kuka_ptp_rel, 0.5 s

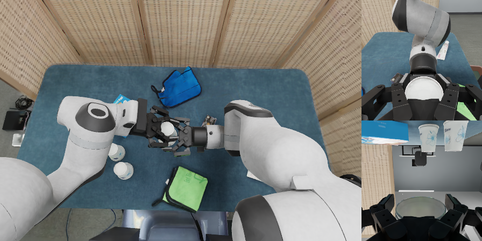R joints 18 30 -11 -130 96 86 -23, 453 61 174, -8 100 0, -100 -8 0, 85. L joints -6 -3 -1 -142 -77 119 88, 456 21 250, 7 -86 -50, -100 -8 0, 46. Camera 251 -3 873, 36 1 -93, 8 -100 2

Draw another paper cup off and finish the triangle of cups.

R: GRIP(69.6)
L: PTP_REL {A1 -0.05, A2 -0.06, A3 -0.06, A4 -0.11, A5 0.00, A6 0.15, A7 -0.05}
L: GRIP(46.0)
